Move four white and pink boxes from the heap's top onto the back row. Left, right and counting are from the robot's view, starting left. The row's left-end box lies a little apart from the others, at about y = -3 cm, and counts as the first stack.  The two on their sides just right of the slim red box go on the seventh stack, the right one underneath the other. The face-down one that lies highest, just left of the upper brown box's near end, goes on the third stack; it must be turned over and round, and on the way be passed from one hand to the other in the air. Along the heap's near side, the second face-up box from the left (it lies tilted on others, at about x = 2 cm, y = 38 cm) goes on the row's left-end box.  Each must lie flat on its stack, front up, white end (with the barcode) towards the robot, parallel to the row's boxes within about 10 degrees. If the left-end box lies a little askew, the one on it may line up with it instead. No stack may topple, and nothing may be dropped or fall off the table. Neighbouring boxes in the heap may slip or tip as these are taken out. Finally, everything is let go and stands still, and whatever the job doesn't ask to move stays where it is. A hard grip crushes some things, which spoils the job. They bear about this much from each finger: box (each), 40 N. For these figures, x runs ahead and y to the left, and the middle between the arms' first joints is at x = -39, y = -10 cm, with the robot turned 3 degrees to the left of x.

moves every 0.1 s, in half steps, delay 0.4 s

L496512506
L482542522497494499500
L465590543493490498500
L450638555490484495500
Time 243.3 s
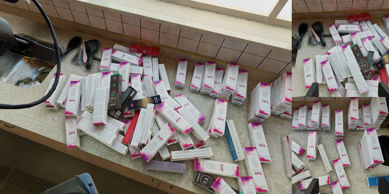C560 R610594273517588544594499467087 L437590334516586549594503465088

L444676555488480496500
L444702544487476494500
L450718525485476495500
L460722502485476495500
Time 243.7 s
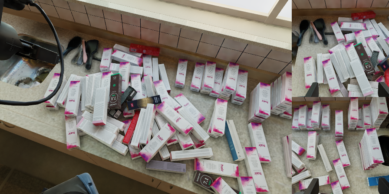C560 R610594273517588544594499467087 L433600339514587548595501469088

L473712480486476497500
L486688463486478497500
L494656455488480496500
L499616458490484497500
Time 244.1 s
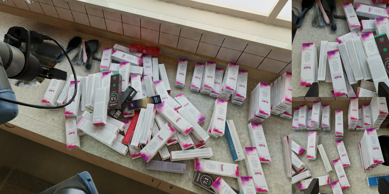C560 R610594273517588544594499467087 L423636346511590542598496483088

L501572470496490500500
L501530485
L500506496
hold
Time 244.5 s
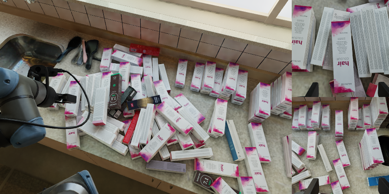C560 R610594273517588544594499467087 L421669340508593536600493497088

hold
hold
L498512505500500500473
L497522510500500500473
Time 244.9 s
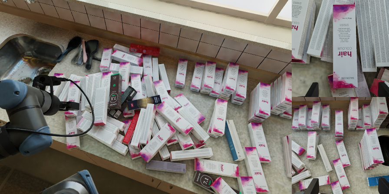C560 R610594273517588544594499467087 L421675337507594535600493500088

L498532511499500498474
L500522506499500498490
L502524506
L503524507
L504532511
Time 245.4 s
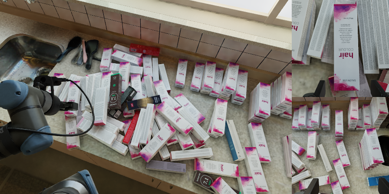C560 R610594273517588544594499467087 L420677338507594535600493500065

L503524509
L502520506
L501516504
L501514504
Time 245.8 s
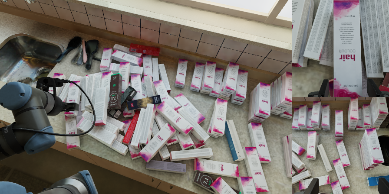C560 R610594273517588544594499467087 L421682340507594535600492500060

L501510502
L502504499498500501460
L502502499498500501460
L502502499500500500460
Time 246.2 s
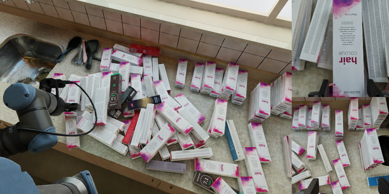C560 R610594273517588544594499467087 L421685341507594535600492500060

L500500500500500500460
L500488500500500500460
L500476500500500500460
L501444504
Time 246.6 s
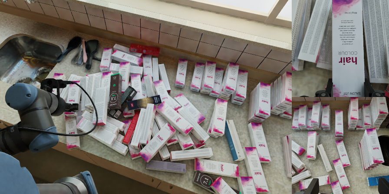C560 R610594273517588544594499467087 L421686341507594534600492500046

L504422505
L520396514
L537390518
L566396533
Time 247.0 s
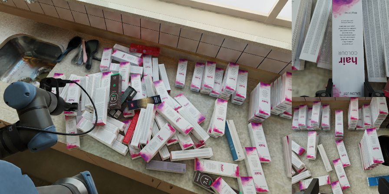C560 R610594273517588544594499467087 L421683341507594534600492500045

L581410540
L562450530
L526480514
hold
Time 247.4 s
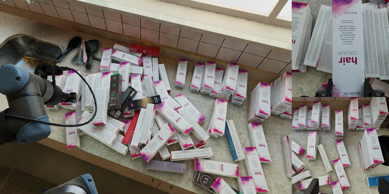C560 R610594273517588544594499467087 L426666343507594534600492500045

hold
hold
hold
L505498509
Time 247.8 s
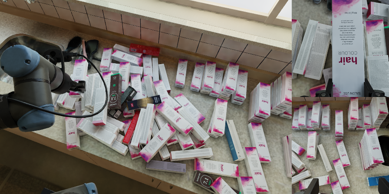C560 R610594273517588544594499467087 L435657348507594534600492500045

L526490535498504501490
L559482572494508502490
L603480609493512503490
L647490631493514503490
L693508639493516505490
L735530632493518505490
L770552613494518507490
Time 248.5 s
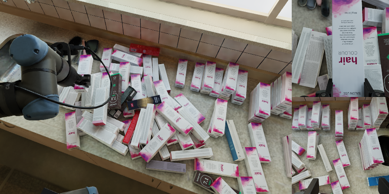C560 R610594273517588544594499467087 L441655356508594532600493497045

L786570581496518506490
L784582546496518508490
L755584514498514507490
L705574494500512504490
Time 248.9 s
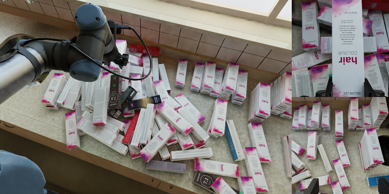C560 R610594273517588544594499467087 L477657380508596527599495487045

L629550486501506502490
L559524491
L515504499
L503500501
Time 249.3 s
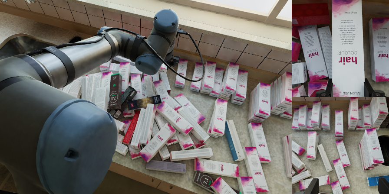C560 R610594273517588544594499467087 L525671388507597525597499477045

hold
hold
hold
L508510499
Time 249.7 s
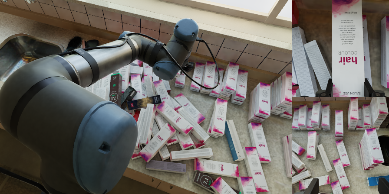C560 R610594273517588544594499467087 L537676387507597525597500475045

L516518496
L521526494
L521524494
L518522496
L518520497
L518522497
L521524499
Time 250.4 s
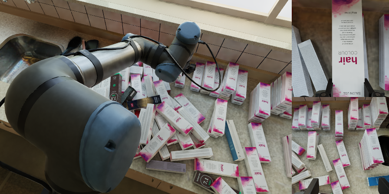C560 R610594273517588544594499467087 L540679386507597525597500475045

L514524497
L510524498
L504518499
L501512497
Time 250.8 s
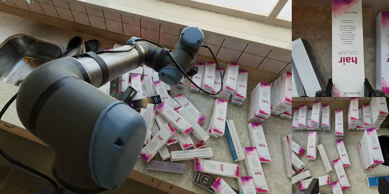C560 R610594273517588544594499467087 L543683385507597525597500475045

L499504498500500500514
L499502498500500500513
L500496500500500500513
L499494498500500500508
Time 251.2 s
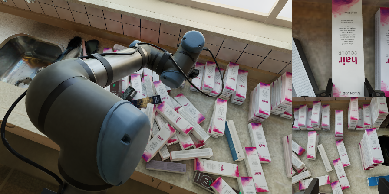C560 R610594273517588544594499467087 L545687385507597525597500475045

L499470496
L498446494
L492412478500500500486
L486396463500500500486
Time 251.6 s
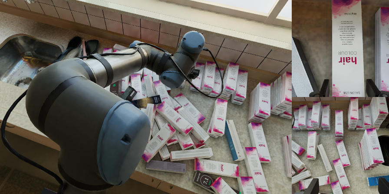C560 R610594273517588544594499467087 L545687385507597525597500475058

L488424468500500500486
L494466485
hold
hold
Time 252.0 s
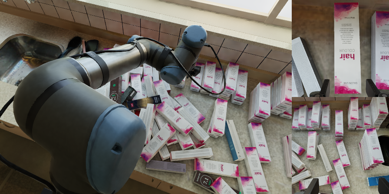C560 R610594273517588544594499467087 L544677383506597525597500475051

hold
R500500504
R497502514503500501500
R490506531506500504500
R484510549509500507500
R479516563510500509500
R475518576512498510500
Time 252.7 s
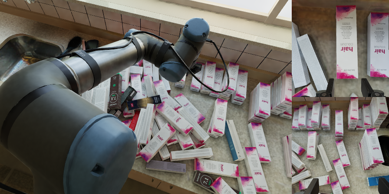C560 R610594274517588544594499467087 L542670380506597525597500475044

R468522585515498511500
R464524592518498513500
R457528597518498515500
R454530600521498516500
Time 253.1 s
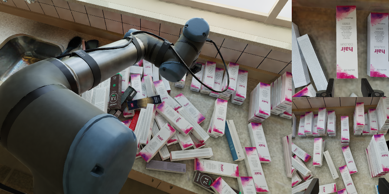C560 R607595283513586550594505467087 L542670380507597525597500475044

R449532598522496518500
R446534595522496518500
R443536592522494518500
R439538587522494519500
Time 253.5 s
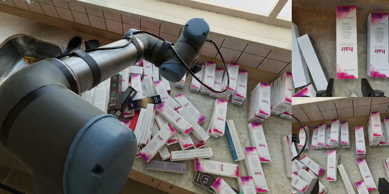C560 R601599300505580559594516470087 L542670380507597525597500475044

R436538579523492521500
R434536569521492522500
R434536559520492520500
R435536548520490520500
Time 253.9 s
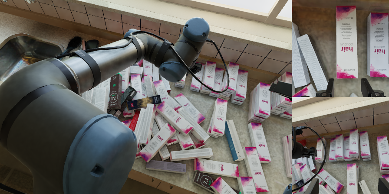C560 R591605317495571570592530476087 L542670380507597525597500475044

R436536539520490520500
R438532529518488519500
R441530520515490518500
R444528510515490518500
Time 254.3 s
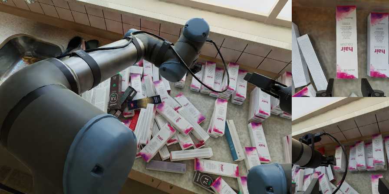C560 R579611329483559579588545485087 L542670380507597525597500475044

R446526503515490518500
R452524497514490514500
R457520495511490513500
R463518492511492511500
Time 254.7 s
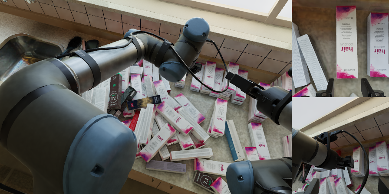C560 R568616335471547583583556497087 L542670380507597525597500475044

R469514490508492510500
R475512490507494508500
R482510492504494505500
R489508493
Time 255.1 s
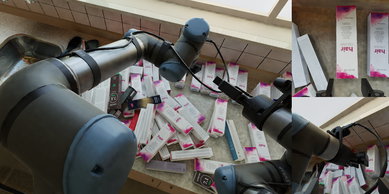C560 R560620334462536585577563507087 L542670380507597525597500475044

R494504496
hold
hold
hold
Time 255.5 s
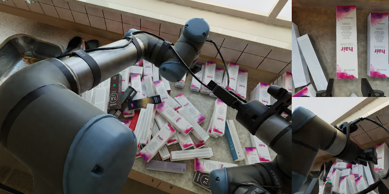C560 R556622333457531585574566513087 L542670380507597525597500475044

hold
L488496492
L454488464493502498500
L412478424485502495500
L376472384478502491500
L364476352475500490500
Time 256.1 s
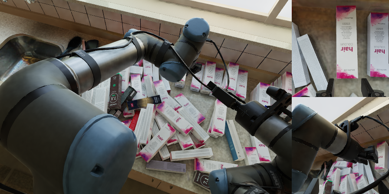C560 R555622332457531585573567513087 L542670380507597525597500475044

L366484336474500488500
L384494338476500488500
L410502363481498488500
L446504407488498492500
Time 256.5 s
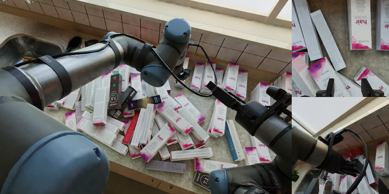C560 R555622332457531585573566513087 L526667365510598515597494475044

L476504458494500496500
L494502489
hold
hold
